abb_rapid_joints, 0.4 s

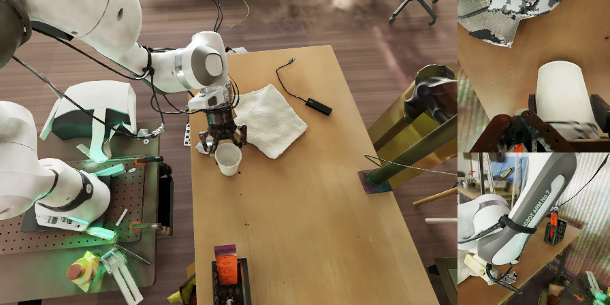R joints 17 13 11 -133 -52 115 145, 457 69 152, 11 -70 -70, 99 17 -1, 61. Camera 448 -244 825, 2 45 -89, 100 -6 -1
MoveAbsJ [16.6,13.4,11.3,-132.9,-51.9,115.4,145.3], vmax, fine, tool0;
g_MoveTo 60.6;

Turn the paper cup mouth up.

MoveAbsJ [17.0,15.3,11.1,-131.8,-54.0,115.2,146.8], vmax, fine, tool0;
g_MoveTo 60.3;
